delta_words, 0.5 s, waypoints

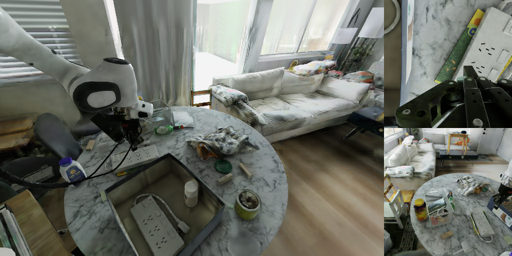R -233 446 475, -7 100 2, -76 -7 64, 0. Camera 597, 1 58 81, 100 -1 0

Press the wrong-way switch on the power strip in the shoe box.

R right 74 up 15 near 128 cw 15 close 1
